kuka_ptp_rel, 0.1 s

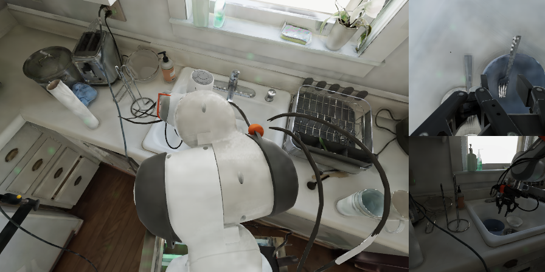R joints 6 14 4 -128 17 149 68, 567 127 36, 10 19 -98, 94 30 16, 40. Camera 97 35 815, 45 2 -89, 4 -100 0

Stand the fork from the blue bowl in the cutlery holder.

PTP_REL {A1 0.78, A2 2.84, A3 -0.03, A4 1.94, A5 0.02, A6 1.05, A7 0.81}
GRIP(39.6)
